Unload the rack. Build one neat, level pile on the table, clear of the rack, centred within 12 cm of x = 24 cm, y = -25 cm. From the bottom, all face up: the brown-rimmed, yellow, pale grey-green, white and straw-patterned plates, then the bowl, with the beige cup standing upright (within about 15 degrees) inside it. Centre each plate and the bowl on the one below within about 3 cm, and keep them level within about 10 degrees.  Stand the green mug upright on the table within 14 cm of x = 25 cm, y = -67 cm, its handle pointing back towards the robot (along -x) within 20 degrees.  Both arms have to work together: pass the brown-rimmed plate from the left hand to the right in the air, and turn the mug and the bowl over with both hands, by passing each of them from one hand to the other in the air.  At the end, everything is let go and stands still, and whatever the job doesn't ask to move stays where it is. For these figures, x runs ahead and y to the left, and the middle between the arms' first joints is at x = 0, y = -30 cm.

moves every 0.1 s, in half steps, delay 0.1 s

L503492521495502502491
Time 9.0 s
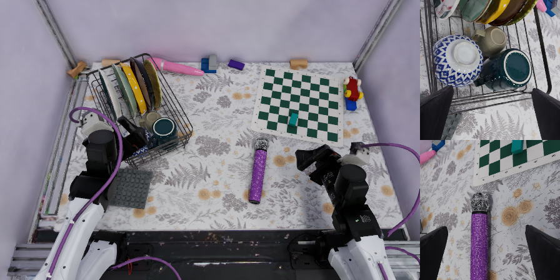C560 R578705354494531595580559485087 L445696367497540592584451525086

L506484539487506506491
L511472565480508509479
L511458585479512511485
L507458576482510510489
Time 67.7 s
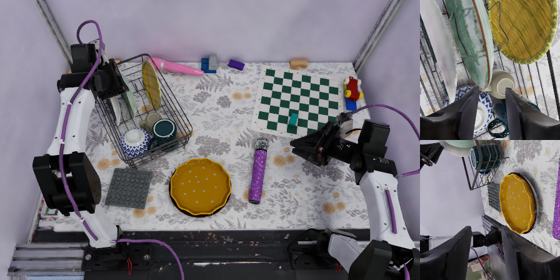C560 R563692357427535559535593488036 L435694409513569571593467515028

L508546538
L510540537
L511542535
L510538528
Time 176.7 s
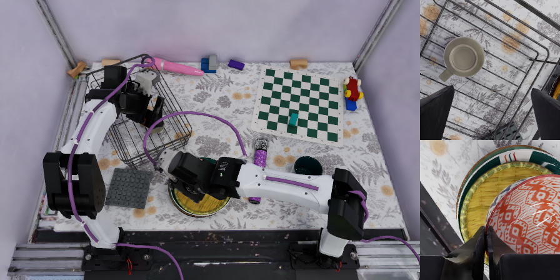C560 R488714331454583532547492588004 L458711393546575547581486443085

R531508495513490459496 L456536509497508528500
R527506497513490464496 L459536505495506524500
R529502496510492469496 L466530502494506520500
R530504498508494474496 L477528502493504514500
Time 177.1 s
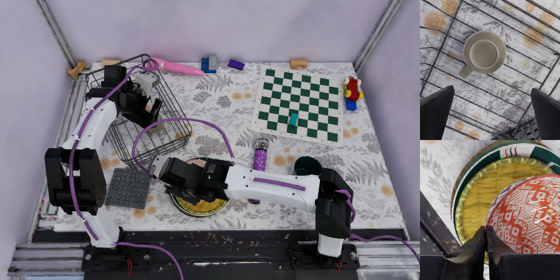C560 R488716331463587534542483589004 L453714395539579548580497440085

R528504499506494480496 L485526500493502510500
R523508498505494482496 L491528500492502506500
R521512497504494485496 L496530500493502503500
R521516497504494485496 L499532503493502503500
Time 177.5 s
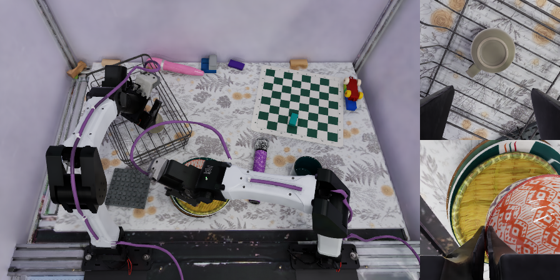C560 R489717331466587535541480589004 L451716396535580548580500440085

R521516497504496485496 L499526503495502502500
R523514497504496485496 L499524498495502502500
R523512497504496485496 L498520496494502501500
R522510495504496485496 L499520494492502501500
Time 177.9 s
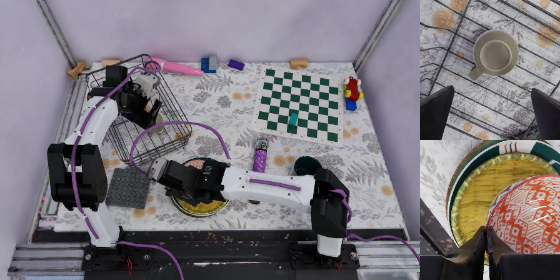C560 R489718331466587535541480589004 L451717398535580548580501440085

R522510495504496485496 L499522492492502501500
R522510495504496485496 L500522491492502501500
R522510495502496486496 L499518492492502501500
R521508497501496488496 L500514491494502501500
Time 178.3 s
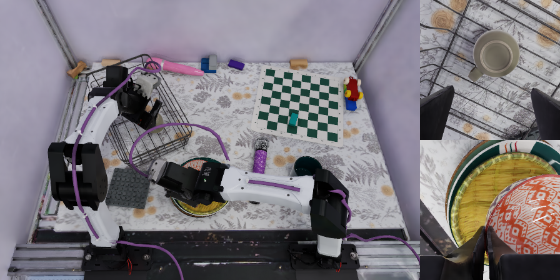C560 R489719331468587536540478589004 L451718398535581547580500440085

R519506498500498491496 L499508492
R513504499499498494496 L500504491
R506500499 L500502491
L501502493
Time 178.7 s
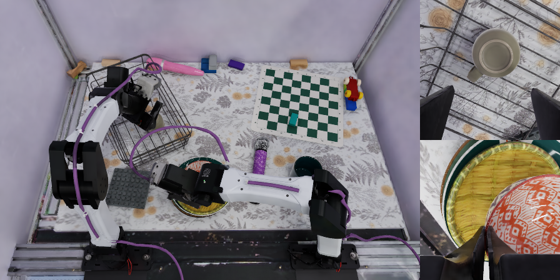C560 R492720331471589536537476590004 L451719397535582546580500440085

L500500496
R496496502
R496496502
R496496502
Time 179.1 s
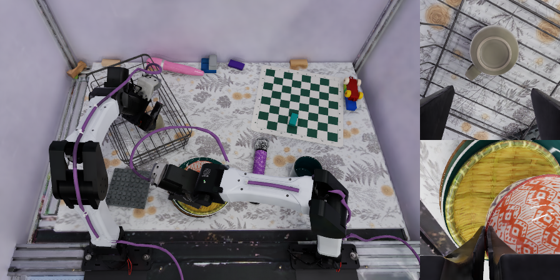C560 R492720331472589536537476590004 L450720397535582545580499440085

R496496502
R496496502
R496496502
R496496500
R498500496 L508512508
R499504492501502502496 L514526516501504497500
R500508491 L519542524
R500510489503502501496 L523550532
R500510489 L521540528
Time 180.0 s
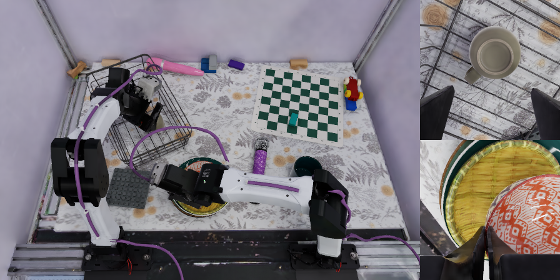C560 R492720330472589536537476590004 L451723398535583544580498440085

R499510492 L525530526505502498500
R496508495 L521524523507502497500
R497508499 L519526522505500498500
R499508498 L517528519
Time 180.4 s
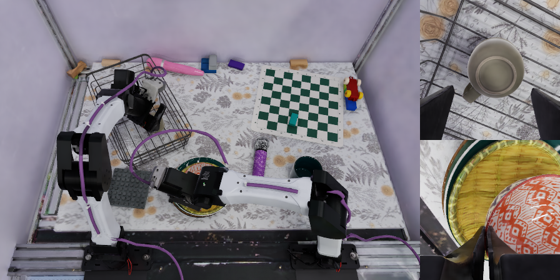C560 R492721329472589536536475590004 L453727401536583544579499438085

R499506498 L515524513
R499508498 L516522511
R499506498 L514520511
R497506499 L515522513
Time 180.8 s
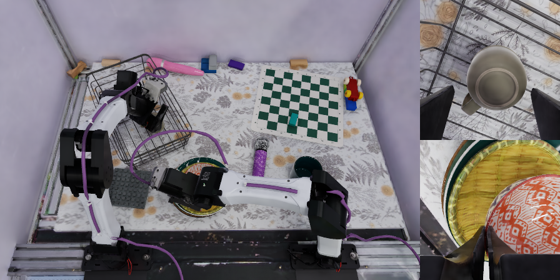C560 R492722329472589536536475590004 L454730402536582544578499438085

R499508498 L515526513
R499506498 L513522510
R499506498 L510514509
R499504498 L508508508
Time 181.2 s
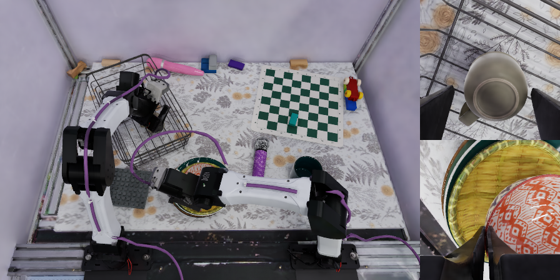C560 R492722329472589536536475590004 L455732403536582544578499438085

R499504498 L507508506
L506508504
L506508504
R497496499 L505510502
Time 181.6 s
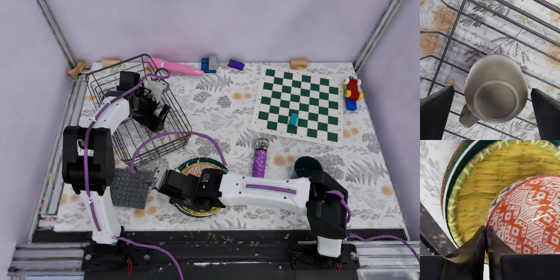C560 R492723329473589537537474589004 L455732404537582544578499438085

R497496499 L502510499
R499496498 L499508498
L497504499
hold
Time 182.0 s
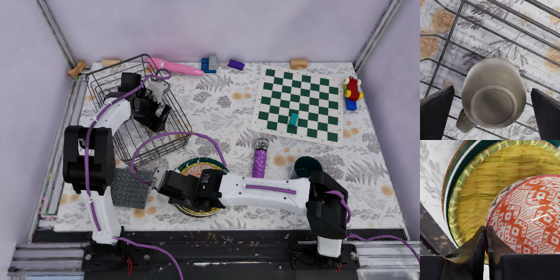C560 R492723329472589537538474589004 L456733404537582545579499438085

hold
hold
hold
R499498498500498500514 L500500500500500500460
R500498500500498500514 L500500500500500500460
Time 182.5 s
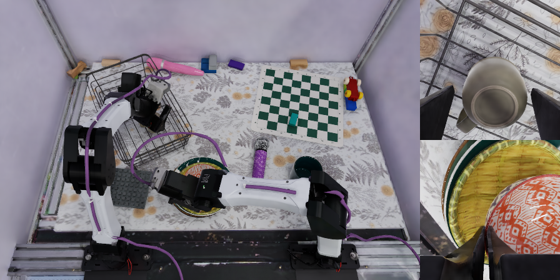C560 R492723329472589537538474589005 L456733404536582545579499439079

R499498498500498500513 L500500500500500500460
L499500498500500500460
L499500498500502500460
L499500498500502500460
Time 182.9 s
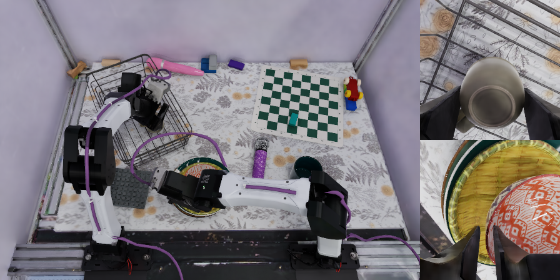C560 R492723329472588538538474589017 L456733404536582545579499439064

hold
R503492497 L500492500
R504484494 L500484500
R506472493 L500464500
R509460490 L500444500
R508448488 L500422500
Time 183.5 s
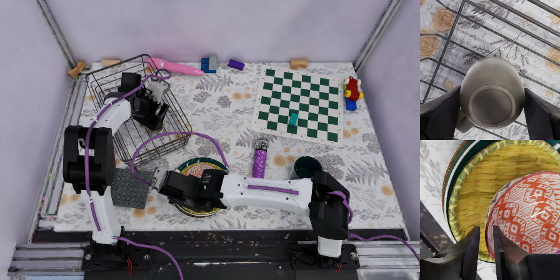C560 R492721329472588538538474589017 L456733404536582544579498439064

R508442488 L500404504
R511438486 L501394508506500499490
R516438486 L500392504506500499490
R517456488496502495500 L501410502506500499490
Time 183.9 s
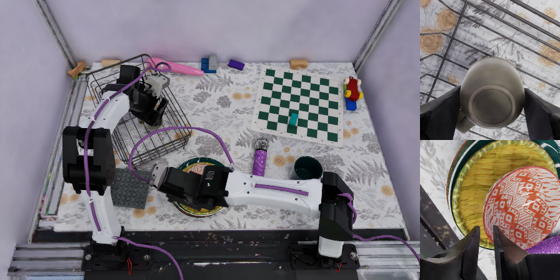C560 R492713328470588538537474589017 L456726404536583542579497439064

R514476492498502495500 L499428498506500499490
R513492494498504495500 L499444498506500499490
R509500496498504495500 L500448500508500499490
R505500498 L500446504511500500490
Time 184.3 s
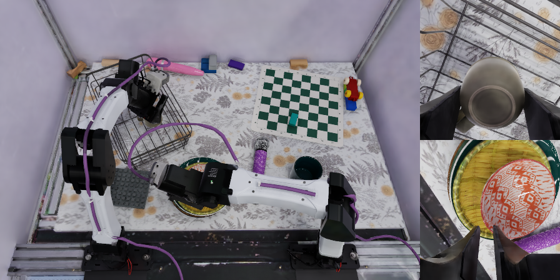C560 R494709327471588538536474589017 L456723403536584540579496439064

R504498498 L501444508513500499490
L501446508513500499490
L501456508510500498490
L500478504506500499490
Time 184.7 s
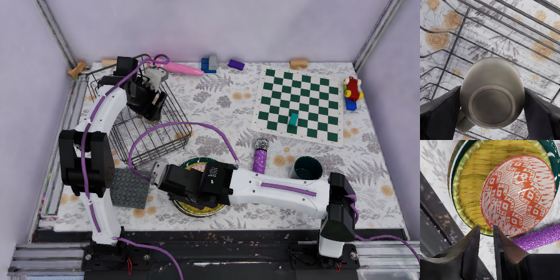C560 R494708326471588537537474589017 L456717404536582544579498439064

R500506500
R498506501 L501516497
R498506501 L501516497
R498506501 L501516497
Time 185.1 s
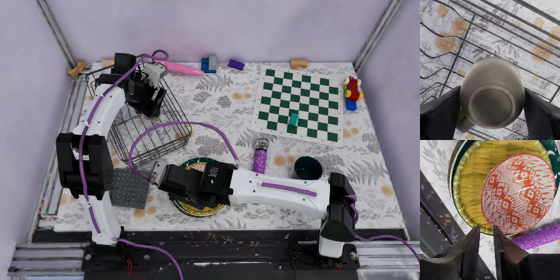C560 R494708326472588537538474589017 L456714405536581546579500439064

R498506501 L499516498
R498506501 L501516497
R498506501 L501516497
R498504501 L501516497
L499516498
L499514498
L500510500
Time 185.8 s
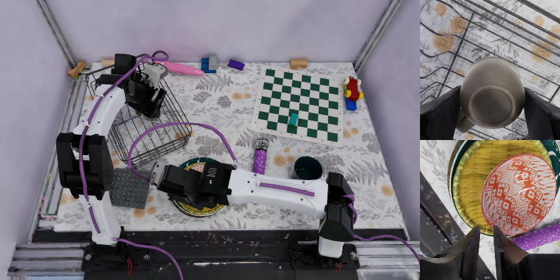C560 R494709326473589537538474589017 L456715404536581545579499439064

L501506502
hold
hold
L501498502
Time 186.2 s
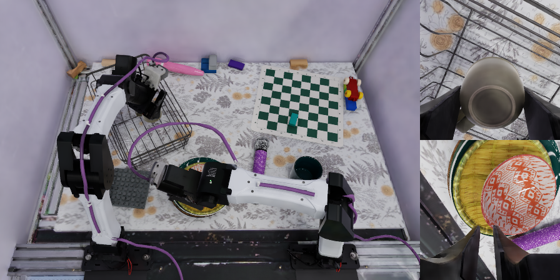C560 R494709326472589537538474589017 L456716404536582544579498439064

L500496504
L502496504
L499496503
L501496502
L501496502
L501498502
hold
R505492481496500511500 L508490494501500493490
R509482461493502518500 L518480486501500487490
R516468438488506533500 L532468473503500477490
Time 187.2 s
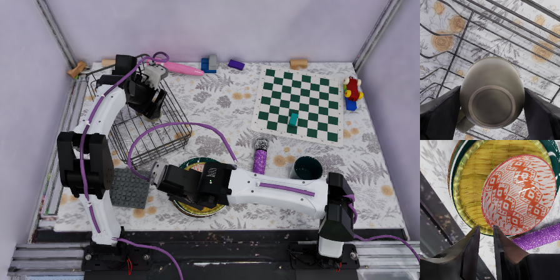C560 R494709326472588537538474589017 L456716404536582545579498439064

R521450419483508547500 L545452463503500468490
R511452436484508544500 L539446470508500473490
R508452444480510548506 L545432474512500468490
R506462449478512549506 L551430473513500464490
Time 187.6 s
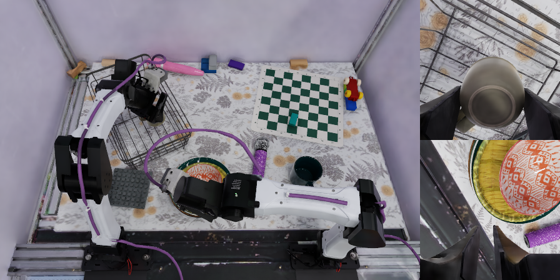C560 R498703317459584535543484589018 L460715400543579544579490440064

R518474453472512551506 L558436463508500459490
R520462456470510557500 L563434459507500457490
R517452473470510561500 L566430462509500457490
R516454486468512562500 L566430462510500454490
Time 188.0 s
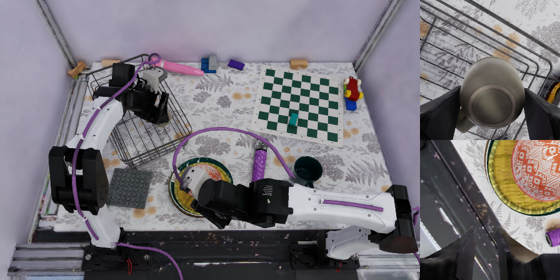C560 R503699311445577530550502587024 L466710395553571547578480441064

R518460505467512560500 L566430462510500454490
R521466517467510558500 L566432462510500454490
R523464527467508558506 L566432462510502454490
R524462531467504560506 L566430462510502454490
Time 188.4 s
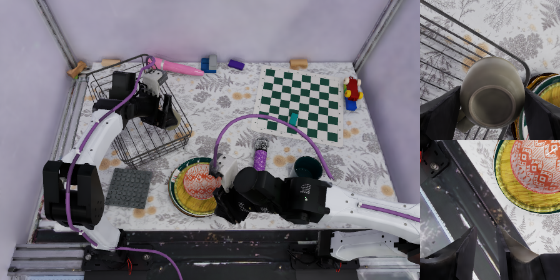C560 R509694313429565528554525580025 L474704389563560549575468442064

R527462536466502561506 L566430462512502453490
R527460536466498561500 L565428463512502453490
R527458536465496559500 L566428460512502453490
R528456534467492558500 L564424461512502453490
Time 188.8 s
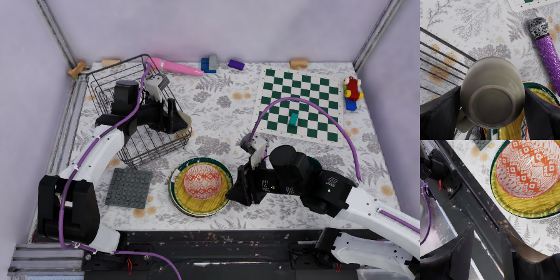C560 R517691324418550529554550568031 L482700382573546551569456442064

R528454529467490558500 L560424458513500455490
R532454528469488559500 L558422457513500455490
R532452523469488559500 L556422458513500455490
R532450523469486559500 L554422459513500455490
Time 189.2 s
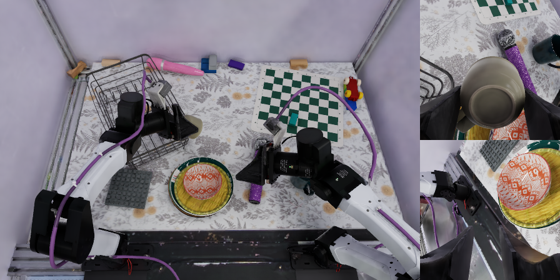C560 R524687334410534529544573553031 L491695375580532552560445442064

R529448520470486557500 L552422460511498456490
R527452521469486553500 L548424461511496456490
R522454515471486548500 L547422462513494455490
R520456511474488544500 L544422465513492455490
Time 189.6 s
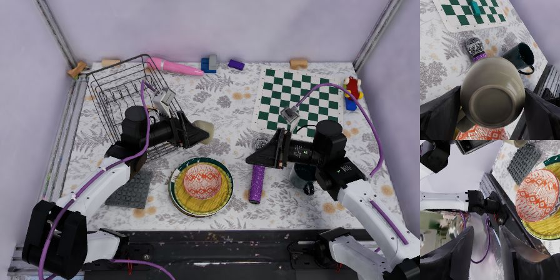C560 R529682342405515528525589538031 L499689367585517550548435441064

R517458508476488541500 L542422466513492455490
R514464507479490537500 L537422470514492457490
R512470501486490528500 L523430483513490464490
R508474499486492524500 L519434487513490466490
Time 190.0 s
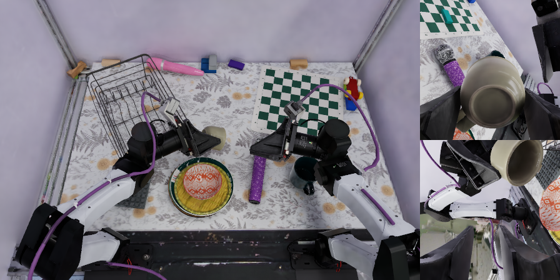C560 R531677347404501527507597524031 L507685359587503550537429440064

R508476499489494520500 L514440492512490468490
R506486499488496518500 L513444490511490471490
R507494501488496516500 L511450491510492474490
R507498497492496512500 L505454498510492478490
